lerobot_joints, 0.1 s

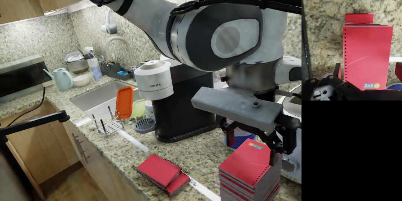R joints -3 30 -12 -104 8 133 -21, 628 -161 169, -1 1 -100, -2 100 1, 88. Camera 302 -333 498, 48 76 -43, 77 -60 -20
{"j1.pos": -3.4, "j2.pos": 30.1, "j3.pos": -12.1, "j4.pos": -104.0, "j5.pos": 7.8, "j6.pos": 133.3, "j7.pos": -21.5, "grip.pos": 99}

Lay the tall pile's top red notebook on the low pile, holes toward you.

{"j1.pos": -3.5, "j2.pos": 30.8, "j3.pos": -12.0, "j4.pos": -104.5, "j5.pos": 8.1, "j6.pos": 134.7, "j7.pos": -21.7, "grip.pos": 99}
